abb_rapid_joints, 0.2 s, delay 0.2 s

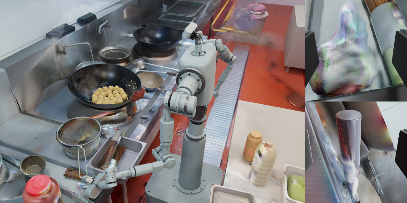R joints 84 -35 -146 -66 -143 77 121, 232 -507 117, 82 56 9, 17 -39 91, 71. L joints -95 -86 42 -97 -49 78 53, 448 645 83, 73 -24 -64, -17 -97 18, 62. Camera -288 1453 1381, 31 -77 -56, -93 -37 0
T_ROB_R: MoveAbsJ [84.3,-34.5,-146.1,-65.7,-142.8,76.5,121.1], vmax, fine, tool0;
T_ROB_R: g_MoveTo 70.9;
T_ROB_L: MoveAbsJ [-95.0,-85.7,41.9,-97.1,-49.0,78.5,53.2], vmax, fine, tool0;
T_ROB_L: g_MoveTo 61.7;

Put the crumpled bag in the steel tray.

T_ROB_R: MoveAbsJ [84.1,-34.6,-145.7,-65.6,-143.1,76.5,121.2], vmax, fine, tool0;
T_ROB_R: g_MoveTo 70.1;
T_ROB_L: MoveAbsJ [-95.3,-85.7,42.7,-96.6,-47.7,77.7,53.5], vmax, fine, tool0;
T_ROB_L: g_MoveTo 60.4;
